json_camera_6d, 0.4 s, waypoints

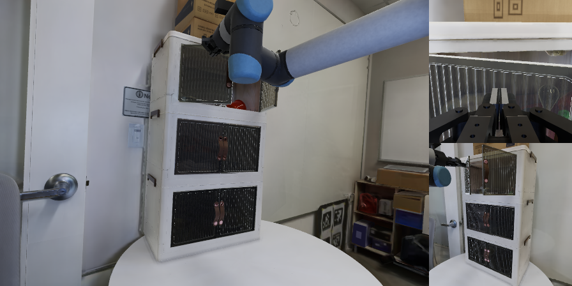R -2 -310 728, -32 -3 95, 95 5 32, 1. Camera 456, 6 -100 -2
{"arm": {"position": [-0.002, -0.310, 0.728], "rotation": [0.055, -0.998, -0.017, 0.946, 0.047, 0.321], "gripper": 0.001}}

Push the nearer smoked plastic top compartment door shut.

{"arm": {"position": [0.001, -0.315, 0.761], "rotation": [0.059, -0.998, -0.023, 0.918, 0.046, 0.393], "gripper": 0.000}}
